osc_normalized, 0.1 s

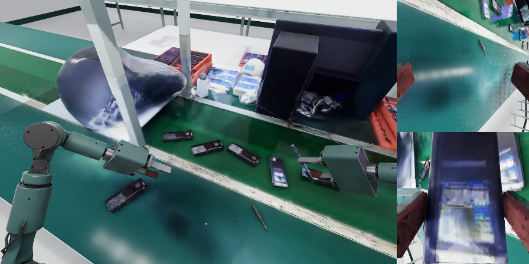R 642 -327 148, 53 58 -62, -23 -61 -76, 55. L 618 114 149, 4 -81 -59, -30 -57 76, 78. Base. Camera 301 -2 620, 72 1 -69, 1 -100 0

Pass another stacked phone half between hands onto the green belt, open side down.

[0.024, -0.157, -0.031, -0.111, 0.019, -0.054, 0.66, 0.007, 0.071, -0.035, 0.115, -0.036, -0.058, -0.81, 0.000, 0.000, 0.000]
